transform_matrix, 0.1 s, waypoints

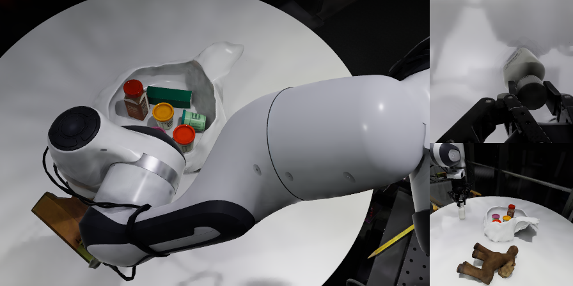R 654 270 104, 1 0 -100, 98 -18 0, 32. Camera 349 443 929, 25 -43 -87, -87 -49 0
matrix: 0.176 0.984 0.005 0.654 0.984 -0.176 0.004 0.270 0.005 0.004 -1.000 0.104; gripper: 0.032

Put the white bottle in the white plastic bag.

matrix: 0.166 0.986 0.000 0.652 0.986 -0.166 0.001 0.271 0.001 0.000 -1.000 0.102; gripper: 0.000
